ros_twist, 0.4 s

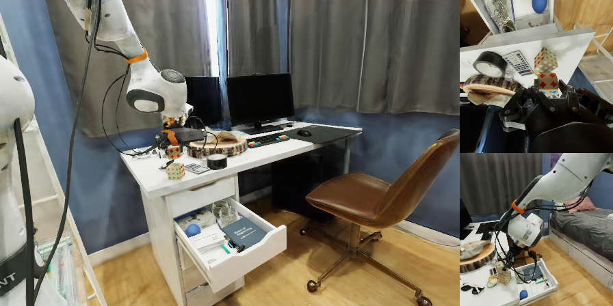R 468 458 120, 14 56 -82, -97 25 1, 53. Camera 126 -392 357, 57 77 -28, 79 -61 -7

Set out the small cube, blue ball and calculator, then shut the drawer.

twist: {linear: {x: -0.005, y: 0.000, z: -0.035}, angular: {x: 0.00, y: 0.00, z: 0.00}}
gripper: {position: 0.012}
